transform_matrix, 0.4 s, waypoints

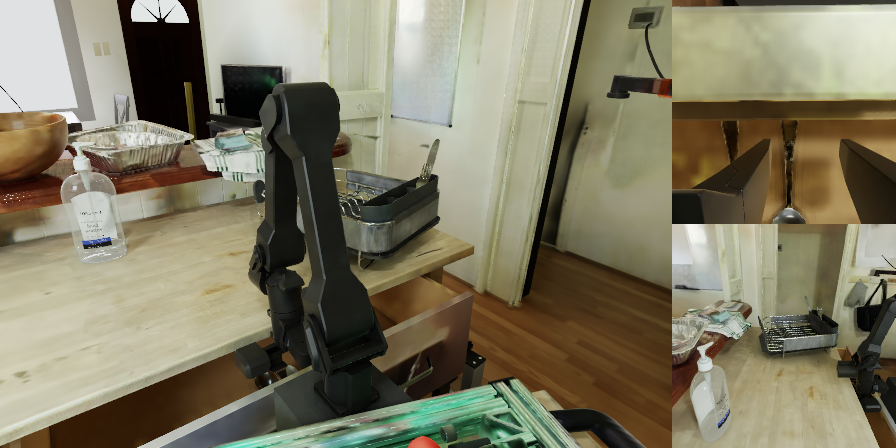R 170 -18 -88, -15 0 -99, 1 100 0, 35. Camera -337 258 451, 75 -54 -39, -58 -81 0
matrix: -0.988 0.011 -0.153 0.170 0.010 1.000 0.004 -0.018 0.153 0.003 -0.988 -0.088; gripper: 0.035

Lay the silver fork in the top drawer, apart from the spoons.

matrix: -0.988 0.002 -0.152 0.174 0.002 1.000 0.002 -0.020 0.152 0.002 -0.988 -0.018; gripper: 0.037
